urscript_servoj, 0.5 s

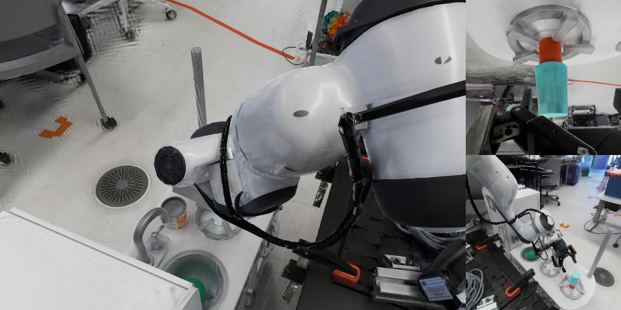R joints 36 84 -38 -88 -9 147 124, 604 -129 113, -1 -73 -68, 100 -2 2, 87. Camera 345 430 813, 27 -60 -75, -91 -41 0
servoj([0.6352, 1.4612, -0.6711, -1.5421, -0.1560, 2.5642, 2.1575])
rq_move(1)

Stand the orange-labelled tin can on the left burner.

servoj([0.3984, 1.2375, -0.4179, -1.5756, -0.1053, 2.6577, 1.9302])
rq_move(0)
